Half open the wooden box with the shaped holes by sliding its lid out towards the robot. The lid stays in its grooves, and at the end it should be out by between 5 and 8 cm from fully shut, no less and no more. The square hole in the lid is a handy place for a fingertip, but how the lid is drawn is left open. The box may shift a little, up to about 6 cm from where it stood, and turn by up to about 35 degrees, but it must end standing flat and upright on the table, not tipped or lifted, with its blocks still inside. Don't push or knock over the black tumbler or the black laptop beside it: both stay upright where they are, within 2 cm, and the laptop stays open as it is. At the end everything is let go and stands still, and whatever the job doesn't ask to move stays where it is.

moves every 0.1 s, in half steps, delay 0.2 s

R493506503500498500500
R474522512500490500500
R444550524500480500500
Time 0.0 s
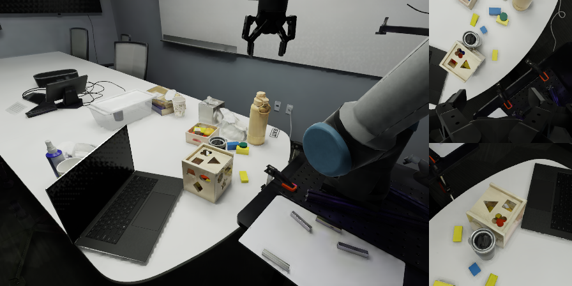C534 R542539415500600501599500515085

R409586531500466500500
R372624532498452500500
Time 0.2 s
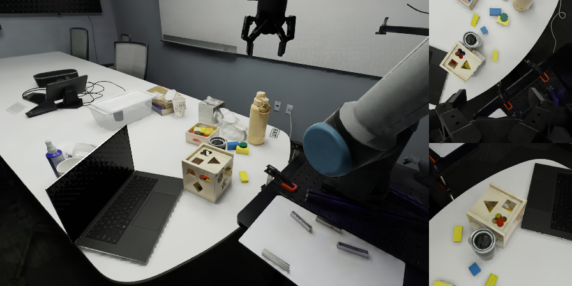C534 R541539415500600501599500516085

R341664521498440500500
R316698501498430500500
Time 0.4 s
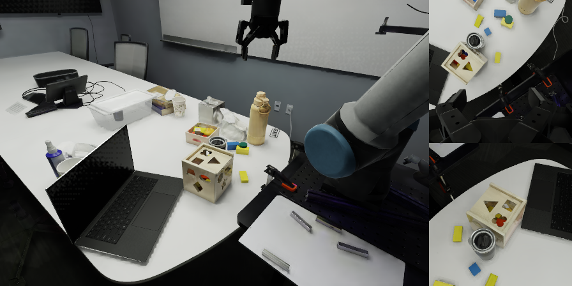C534 R537543418500600502598500522085

R354664491498444500500
R347684466498440498500
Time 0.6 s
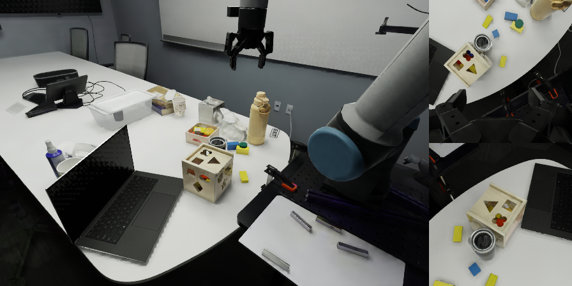C534 R528552420500600502594500533085

R349702438498436498500
R381666442498450498500
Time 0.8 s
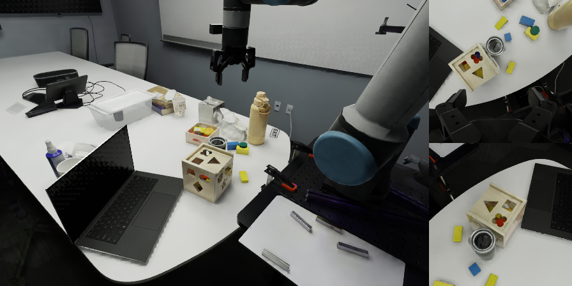C534 R517563420499600501589500546085

R381686418498444498500
R389694399498442498500
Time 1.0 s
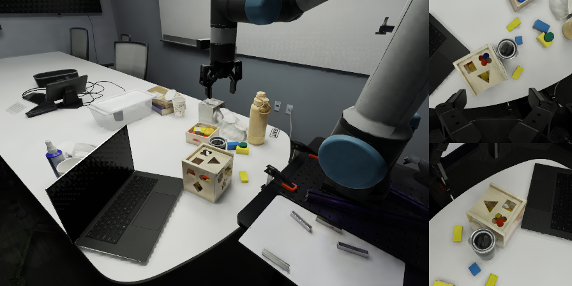C534 R508573418500600501583500556085

R396706380498440500500
R424664400498452500500
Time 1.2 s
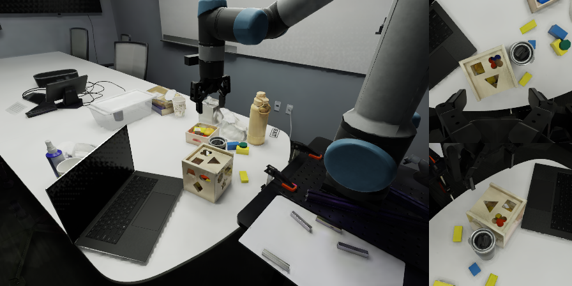C534 R501584414500600501576500565085

R440652396498456500500
R457630407498462498500
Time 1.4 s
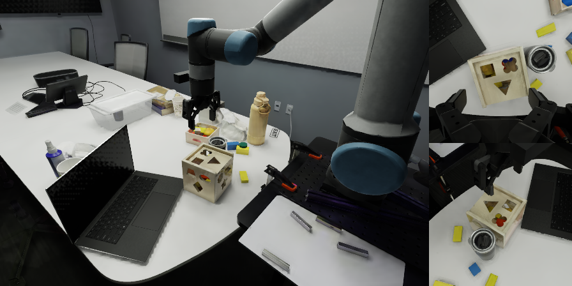C534 R494595407500600501568500574085

R471604421498470498500
R482574443498480498500
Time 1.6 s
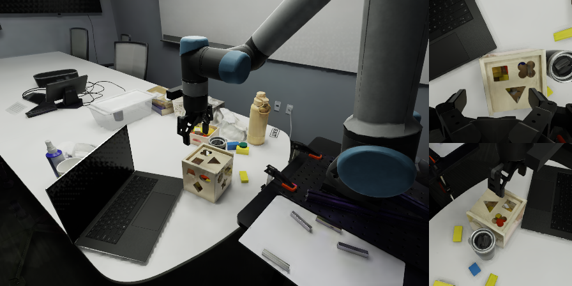C534 R490604402499600501561500580085

R491546462498488498500
R499526478498492500500
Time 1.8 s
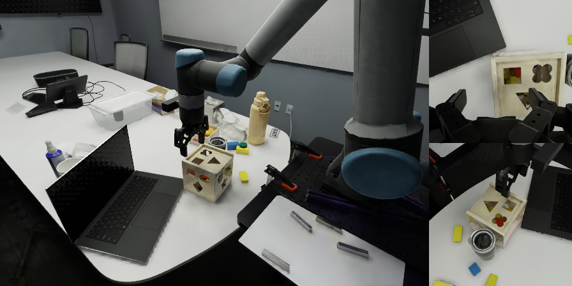C534 R488611397500600500555500583085

R502516486
R503510490
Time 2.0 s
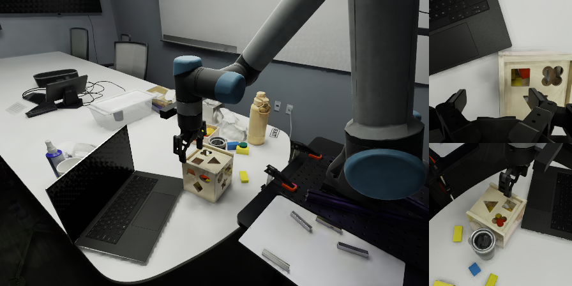C534 R487614395500600500553500585085

R503508492
R503506494
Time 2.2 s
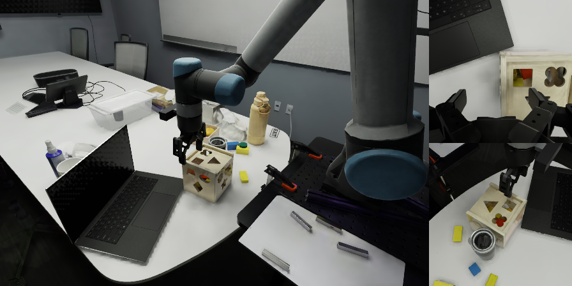C534 R486615394500600500552500586085

R503504496
hold
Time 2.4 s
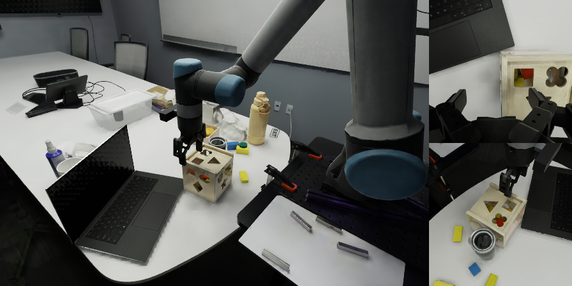C534 R487615394500600500551500586085

hold
hold
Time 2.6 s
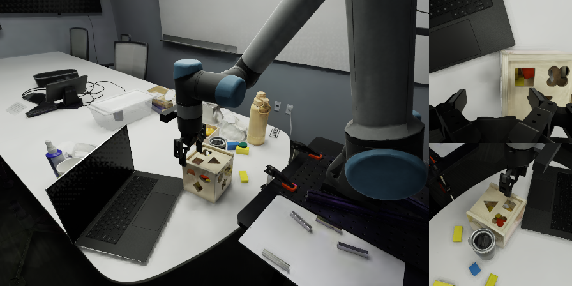C534 R487616393500600499551501586085

hold
hold
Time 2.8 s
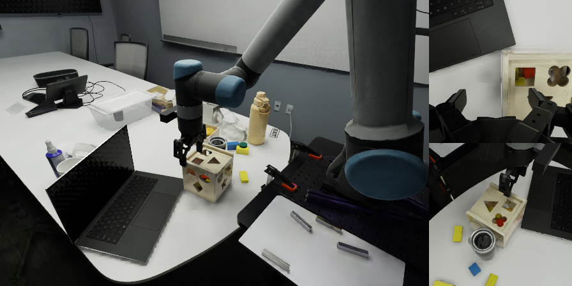C534 R487616393500600499551501586085

R495508503
R489520506
R485528508
R482536510
R483540508
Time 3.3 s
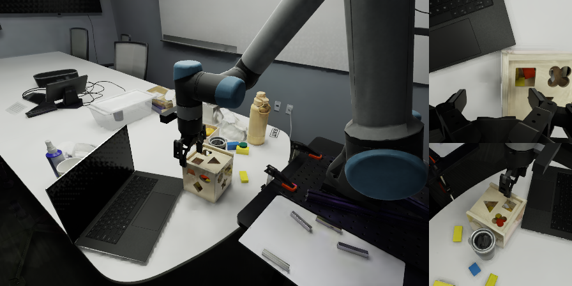C534 R487617393500600499551501586085

R485538508
R489540504
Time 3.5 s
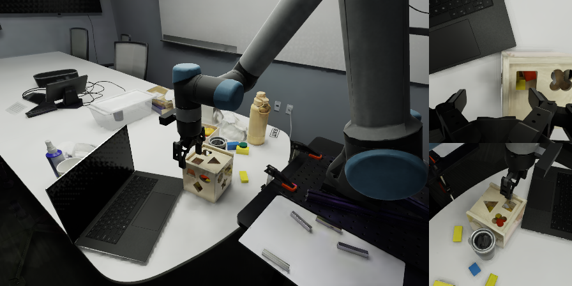C534 R486619394500600499551501586085

R491542505
R493536503
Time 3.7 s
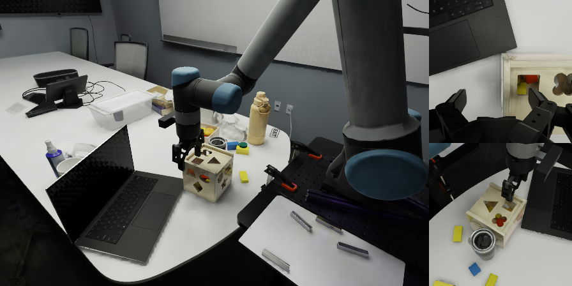C534 R485621394500600499551501586085

R496534501
R498532502
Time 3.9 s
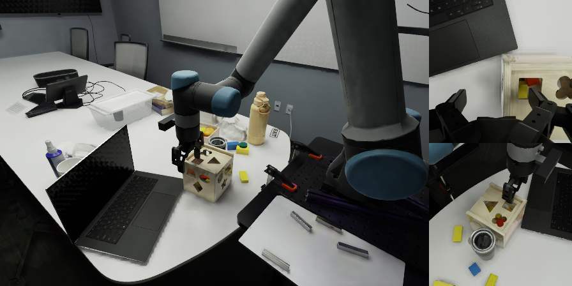C534 R485624394500600499551501586085

R502528498
R507524497
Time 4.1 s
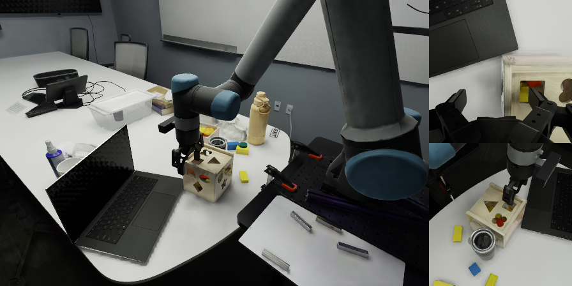C534 R484626394500600499551501586085

R513516492
R518510490
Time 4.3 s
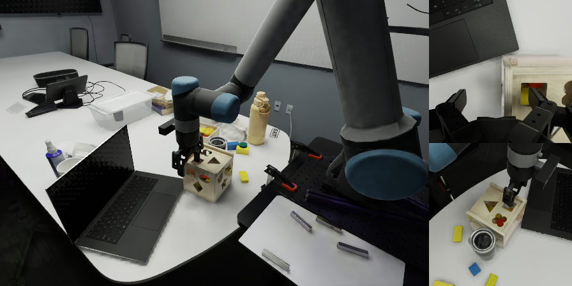C534 R484628394500600499551501586085

R522506487
R527502484
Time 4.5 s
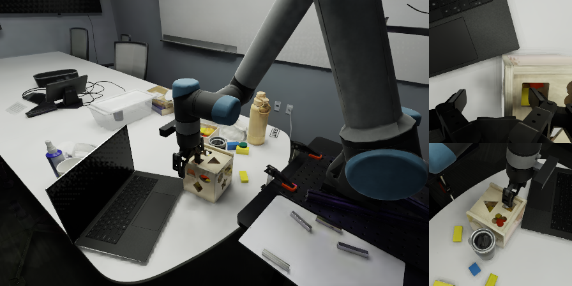C534 R485629394500600499551501586085

R529500482
R531498482
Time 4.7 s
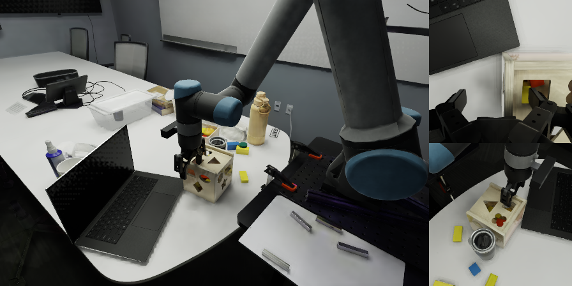C534 R486630393500600499551501586085

R531498482
R529498484
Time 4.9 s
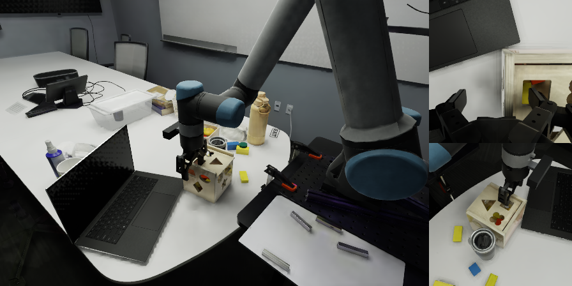C534 R488630392500600499551501586085

R526496486
R524496487
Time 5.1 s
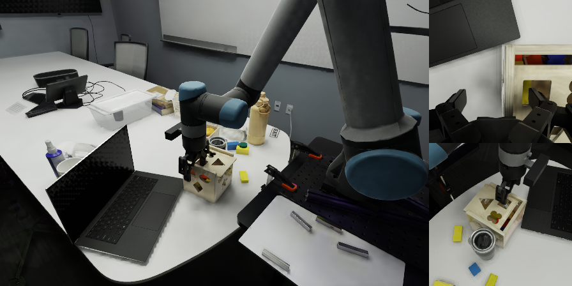C534 R490630391500600499551501586085

R520496489
R518496490
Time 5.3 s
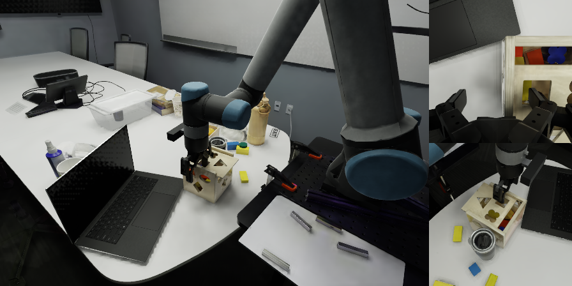C534 R492630390500600499551501586085

R515496492
R515496492
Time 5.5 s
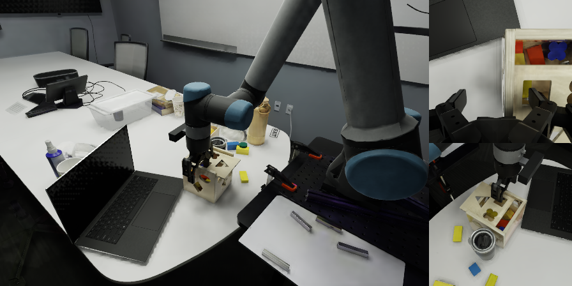C534 R493630389500600499551501586085

R513496494
R513496494
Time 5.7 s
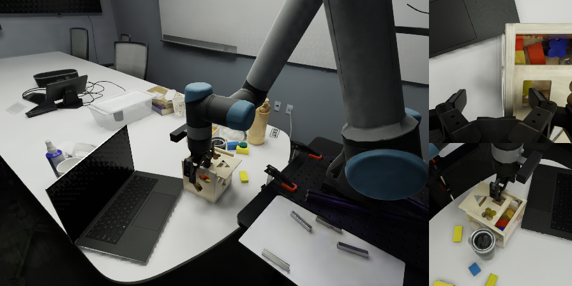C534 R494630388500600499551501586085

R511498496
R509498495
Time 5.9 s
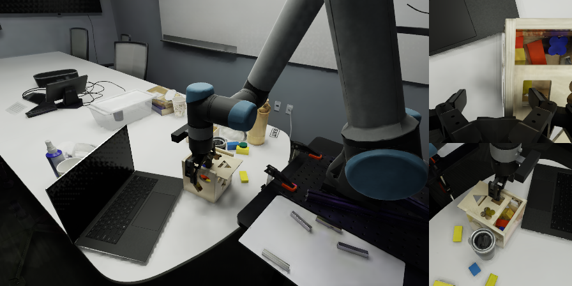C534 R495630388500600499551501586085

R508498497
R508496497
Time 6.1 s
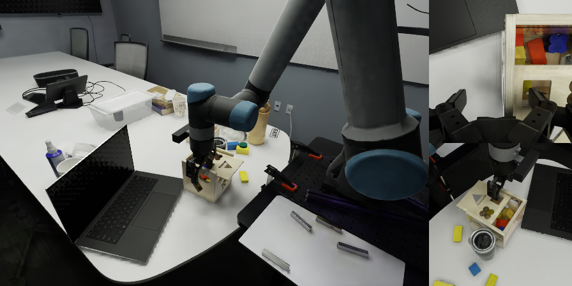C534 R496630387500600499551501586085

R507496497
R507496497
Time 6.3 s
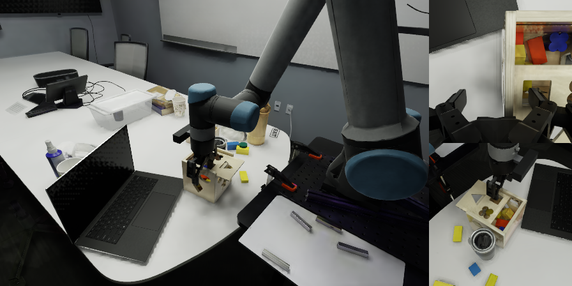C534 R497630387500600499551501586085

R506496499
R506496499
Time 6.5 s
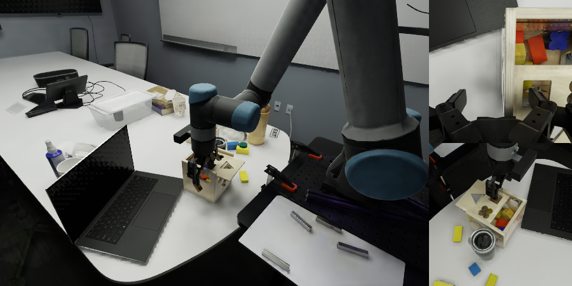C534 R497630386500600499551501586085

R506496499
R506496499
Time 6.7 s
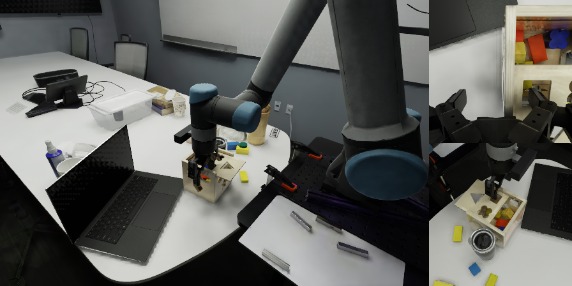C534 R497630386500600499551501586085

R506498499
R506498499
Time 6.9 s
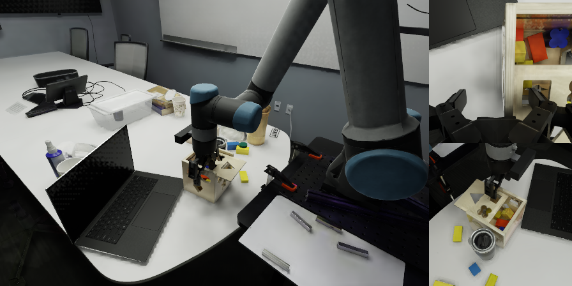C534 R498630386500600499551501586085

R506498499
R504496499
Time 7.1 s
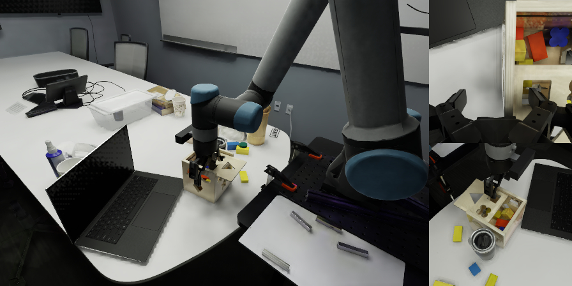C534 R498630386500600499551501586085

R504496501
R502496500
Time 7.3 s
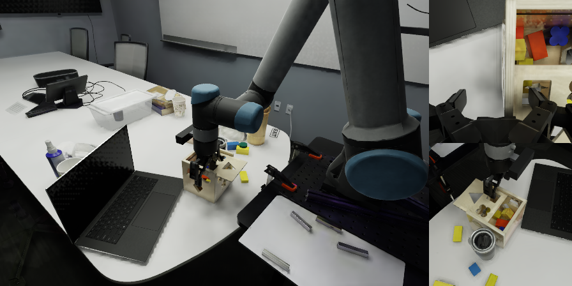C534 R499630385500600499551501586085

hold
hold
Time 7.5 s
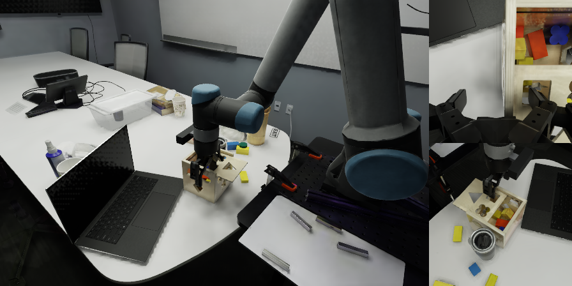C534 R499630385500600499551501586085

R500498502
R500498502
R500498502
hold
R497490504
R495480503
R495456503
R495434503
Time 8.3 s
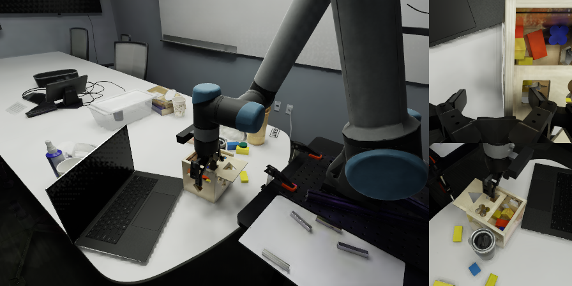C534 R499629385500600499551501586085

R495402503
R497376504
